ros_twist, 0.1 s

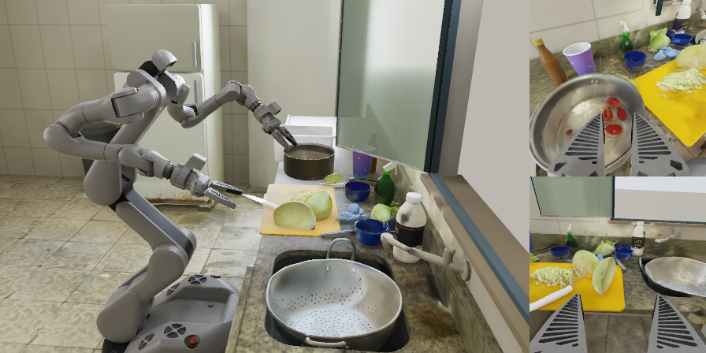R 340 -265 283, 93 -1 -37, 0 -100 3, 119. L 499 348 307, 69 -35 -63, -50 -87 -7, 49. Camera 604 -1763 920, -10 93 -34, 99 11 0

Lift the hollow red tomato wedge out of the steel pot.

right_twist: {linear: {x: 0.000, y: 0.000, z: 0.000}, angular: {x: 0.00, y: 0.00, z: 0.00}}
right_gripper: {position: 0.119}
left_twist: {linear: {x: 0.125, y: 0.046, z: 0.026}, angular: {x: 0.27, y: 0.22, z: -0.06}}
left_gripper: {position: 0.050}
